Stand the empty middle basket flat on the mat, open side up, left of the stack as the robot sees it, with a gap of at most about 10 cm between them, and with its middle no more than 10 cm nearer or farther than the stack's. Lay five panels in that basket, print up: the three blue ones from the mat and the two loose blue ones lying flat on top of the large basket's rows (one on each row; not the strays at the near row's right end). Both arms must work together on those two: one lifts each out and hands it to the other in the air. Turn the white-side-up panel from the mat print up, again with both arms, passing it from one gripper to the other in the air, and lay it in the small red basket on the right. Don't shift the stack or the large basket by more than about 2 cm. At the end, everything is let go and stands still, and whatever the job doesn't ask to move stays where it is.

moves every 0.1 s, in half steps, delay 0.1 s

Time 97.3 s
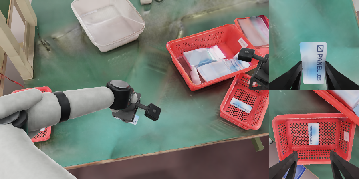C558 R604675365488599509555499584051e627588285 L489690339499600499468499405035e443588284

L360476502502476498490
L355476505502476500490
L353474506502474500490
L358476501502476500490
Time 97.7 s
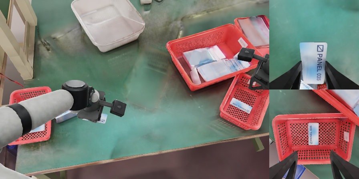C558 R604675365488599509555499584051e627588285 L461688338500600500483500401035e435584271

L358478499500476500490
L360482498500476498490
L360482498500476498490
L361486496500476498490
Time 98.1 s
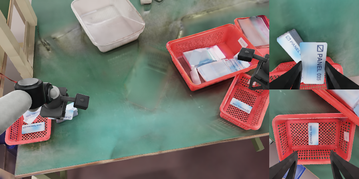C558 R604675365488599509555499584051e627588285 L432684338499600501499501400035e431583264

L363488496500476498490
L383528496498480498490
L403564495498484500490
L458598495498494498490
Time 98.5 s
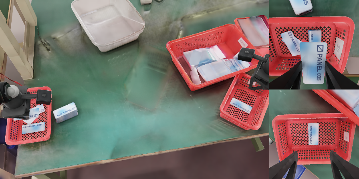C558 R604675365488599509555499584051e627588285 L403685338499600501516501401035e429588264

L504608503
L520586512
L514562511
L506534509
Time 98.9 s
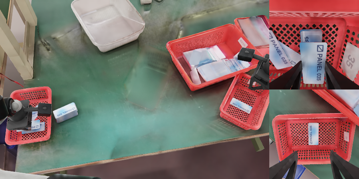C558 R604675365488599509555499584051e627588285 L401705336500600499517499402034e430600270

L503520509
L502506511
L506498513
L506494513
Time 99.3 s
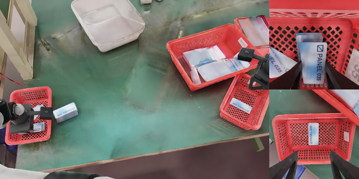C558 R604675365488599509555499584051e627588285 L401709336500600499518499402034e430604272

L502492513
L502492511
L503494509
L503496507
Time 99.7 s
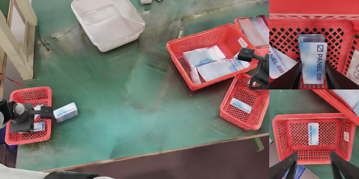C558 R604675365488599509555499584051e627588285 L401709337500600500517500402034e431604272

L503496507
L502498502
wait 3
L498498500500498502518
L500498502500500502518
L502498502500500500517
hold
hold
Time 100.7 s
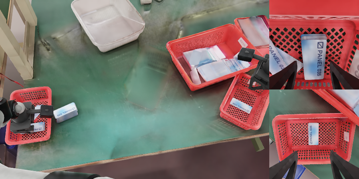C558 R604675365488599509555499584051e627588285 L401709337500600500518500402051e431603272

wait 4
L500488500
L500476500
L500440502
L494412499
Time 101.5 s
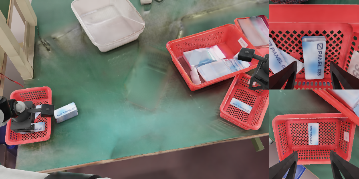C558 R604675365488599509555499584051e627588285 L402706337501600500516500401051e430601271

L489386502
L489378502
L492394501
L494414499
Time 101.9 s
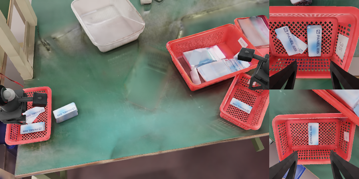C558 R604675365488599509555499584051e627588285 L402686338500600500517500401051e429590265

L497446495
L499466496
L501486496
L500496498
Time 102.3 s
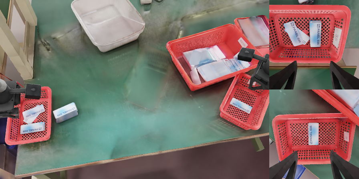C558 R604675365488599509555499584051e627588285 L401675338500600501517501401051e429584261

hold
hold
hold
hold
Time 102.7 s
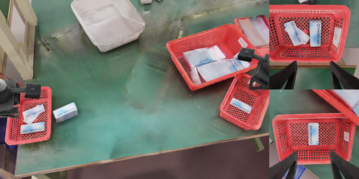C558 R604675365488599509555499584051e627588285 L401675338500600501517501401051e429584261

hold
hold
hold
hold
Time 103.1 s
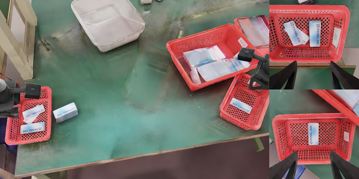C558 R604675365488599509555499584051e627588285 L401675338500600501517501401051e429584261

hold
hold
hold
hold
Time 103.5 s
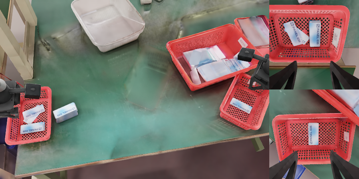C558 R604675365488599509555499584051e627588285 L401675338500600501517501401051e429584261

done
